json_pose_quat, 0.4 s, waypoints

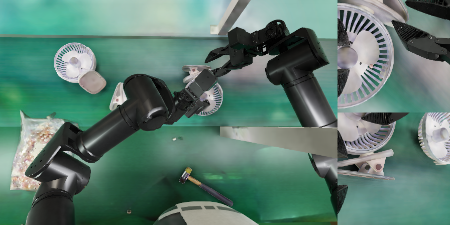R 501 -82 70, -9 58 -81, 99 11 -3, 38. L 387 -61 60, 26 -51 -82, -76 -63 15, 31. Camera 278 92 782, 7 -3 -100, 0 -100 3
{"right": {"position": [0.501, -0.082, 0.070], "rotation": [0.240, -0.639, -0.704, -0.195], "gripper": 0.038}, "left": {"position": [0.387, -0.061, 0.060], "rotation": [0.188, 0.874, -0.384, 0.230], "gripper": 0.031}}

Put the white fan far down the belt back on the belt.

{"right": {"position": [0.500, -0.082, 0.069], "rotation": [0.240, -0.639, -0.705, -0.194]}, "left": {"rotation": [0.193, 0.866, -0.402, 0.226], "gripper": 0.020}}
